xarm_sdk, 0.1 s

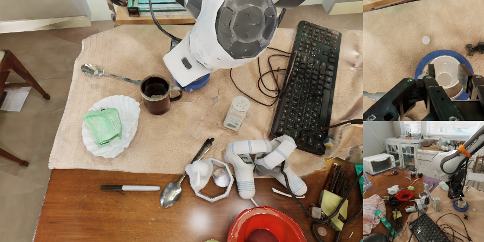R 400 -22 114, -62 -10 -78, 8 98 -19, 36. Camera 816 -60 556, -46 0 -89, 1 100 0
arm.set_servo_cartesian([399.7, -21.6, 113.9, -166.1, -36.5, 166.9])
arm.set_gripper_position(347)

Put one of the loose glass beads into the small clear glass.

arm.set_servo_cartesian([356.6, -32.6, 125.9, -170.7, -29.7, 162.7])
arm.set_gripper_position(349)
